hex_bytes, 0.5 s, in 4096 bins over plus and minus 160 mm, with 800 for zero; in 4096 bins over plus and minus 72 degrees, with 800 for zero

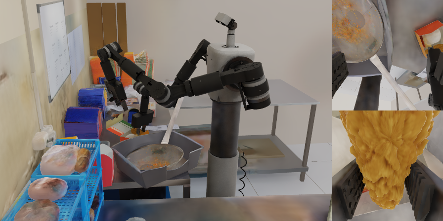R -158 829 1870, -15 98 14, 70 1 71, 34. L -225 553 1587, 26 95 16, -52 0 85, 80. Camera 877, 0 34 94, 100 0 0

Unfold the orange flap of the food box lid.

80083F8577FD7FC8106B8800800800800800800000
